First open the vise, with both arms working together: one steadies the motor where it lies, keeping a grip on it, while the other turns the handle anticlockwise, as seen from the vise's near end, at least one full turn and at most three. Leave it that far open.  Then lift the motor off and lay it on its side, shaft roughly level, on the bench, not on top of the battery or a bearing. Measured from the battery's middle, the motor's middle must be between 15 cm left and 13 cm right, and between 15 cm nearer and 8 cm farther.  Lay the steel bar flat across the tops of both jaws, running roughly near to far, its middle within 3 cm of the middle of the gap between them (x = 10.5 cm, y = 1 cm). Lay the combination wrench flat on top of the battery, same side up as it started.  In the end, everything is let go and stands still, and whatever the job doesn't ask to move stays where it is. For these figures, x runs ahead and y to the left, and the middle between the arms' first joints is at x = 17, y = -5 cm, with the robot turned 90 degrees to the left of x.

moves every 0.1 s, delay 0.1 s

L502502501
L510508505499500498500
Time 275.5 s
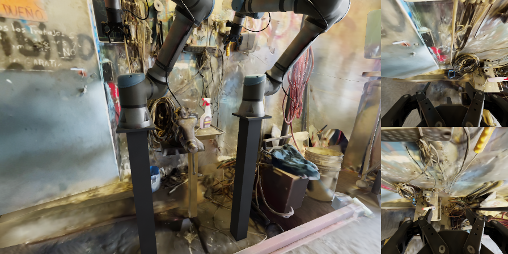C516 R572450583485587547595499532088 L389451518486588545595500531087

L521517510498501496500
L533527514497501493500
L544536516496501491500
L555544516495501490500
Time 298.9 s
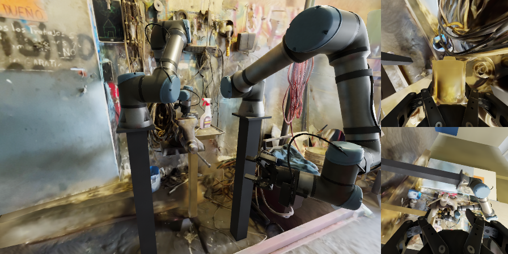C516 R551584394416500555489402483088 L482595570484598508515495599074

hold
L499501500
L499502500
L499503500
L499503500
L499503499
L499503499
L499504498
L499504498
L500500500
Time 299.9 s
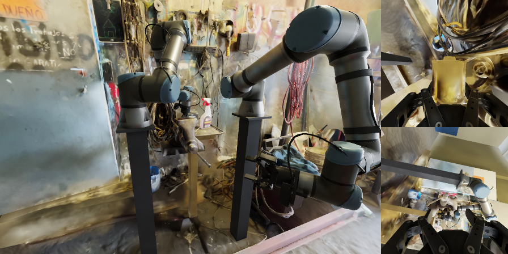C516 R551584394416500555489402483088 L482595570484598509516494599074

hold
hold
hold
L500500500501500500514
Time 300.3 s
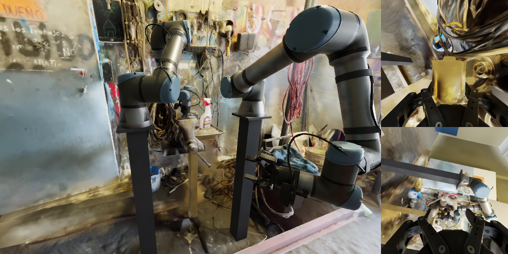C516 R551584394416500555489402483088 L482595571484598508516494599074

L500500500501500500514
L500500500501500500514
L500501498499500500508
hold
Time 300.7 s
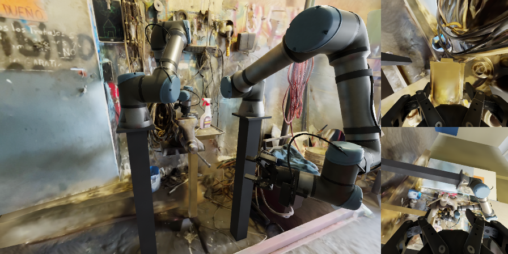C516 R551584394416500555489402483088 L482595571484598509516494599087

hold
hold
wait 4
L501492499
L502484499
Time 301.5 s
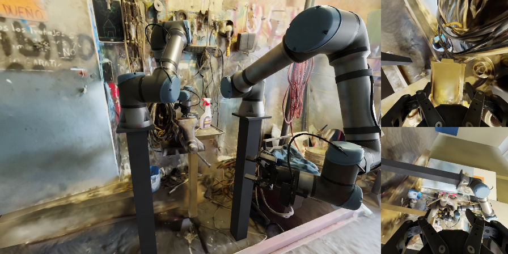C516 R551584394416500555489402483088 L482595571484598508516494599087

L505470498
L506463497
L508452495
L509446495
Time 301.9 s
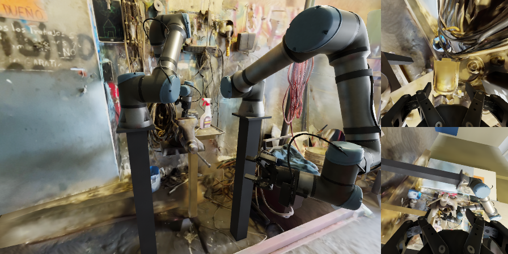C516 R551584394416500555489402483088 L484585570484598508516494599087

L510448486500500500460
L510454478500500500460
L509464472500500500460
L509469474500500500460
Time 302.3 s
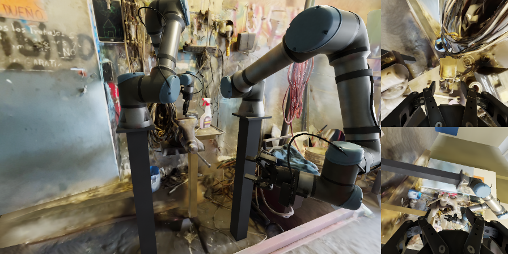C516 R551584394416500555489402483088 L487567565484598509516494599060

L505483484500500500473
L502493493500500500481
hold
hold
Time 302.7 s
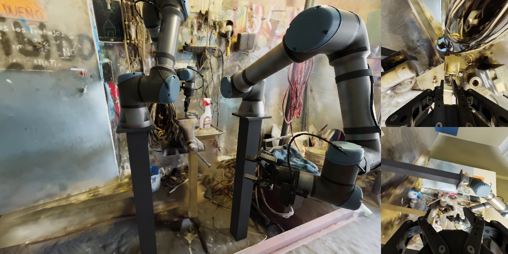C516 R551584394416500555489402483088 L489560559485598509516493599025

hold
L500501499500501500500
L502504498499504500500
L504507495498508500500
L506511492497513501500
L508514490497517501500
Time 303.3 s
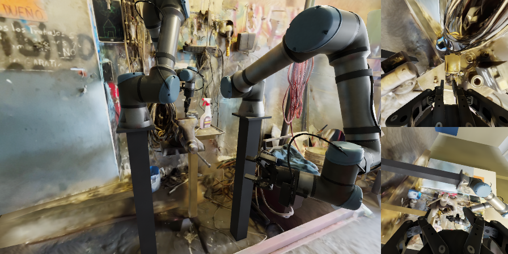C516 R551584394416500555489402483088 L490562558485599509522495597025

L510518488496521500500
L511520485496524500500
L512522482495527500500
L513523480495529500500
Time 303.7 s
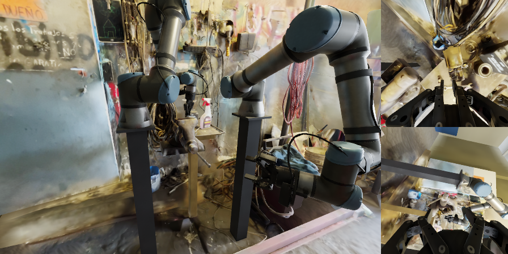C516 R551584394416500555489402483088 L493568554487599508547499588025

L513524479495531500500
L513524478495532499500
L513524477495533499500
L513524476495533499500
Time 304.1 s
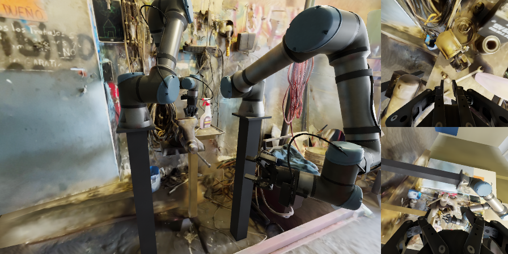C516 R551584394416500555489402483088 L498576546490599506577504564025

L512524474495533499500
L511523474495533499500
L510522474495532499500
L510520475496531499500
